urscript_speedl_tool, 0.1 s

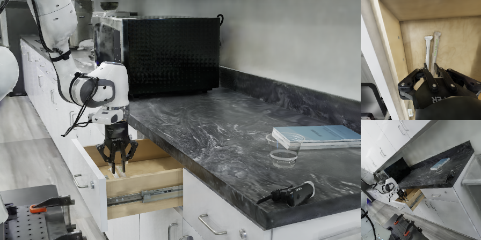R -202 516 1375, 1 100 1, 94 -1 33, 28. Camera 399, 0 25 97, 100 0 0

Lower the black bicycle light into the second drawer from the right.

speedl(in_tool([-0.002, 0.001, -0.247, -0.01, 0.01, -0.54]), a=5)
rq_move(171)
